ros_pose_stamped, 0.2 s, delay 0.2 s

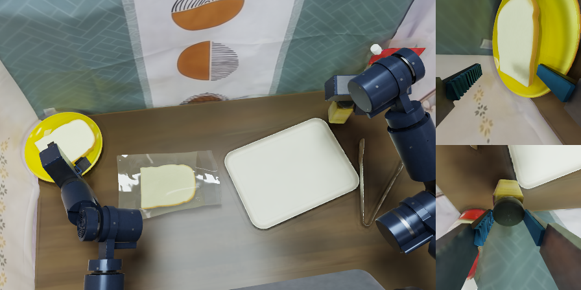R 524 -351 129, 33 -5 -94, 14 99 -1, 43. L 494 373 71, 72 37 -59, -52 -27 -81, 80. Camera 100 41 971, 38 -6 -92, -15 -99 0
right_pose: {position: {x: 0.5242, y: -0.3506, z: 0.1294}, orientation: {x: 0.068, y: 0.983, z: -0.016, w: 0.169}}
right_gripper: {position: 0.0428}
left_pose: {position: {x: 0.4942, y: 0.3731, z: 0.0708}, orientation: {x: -0.762, y: 0.463, z: -0.235, w: 0.388}}
left_gripper: {position: 0.0800}

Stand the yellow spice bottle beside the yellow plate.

right_pose: {position: {x: 0.5222, y: -0.3497, z: 0.1421}, orientation: {x: 0.067, y: 0.983, z: -0.015, w: 0.170}}
right_gripper: {position: 0.0320}
left_pose: {position: {x: 0.4689, y: 0.3591, z: 0.0929}, orientation: {x: -0.762, y: 0.464, z: -0.232, w: 0.387}}
left_gripper: {position: 0.0798}
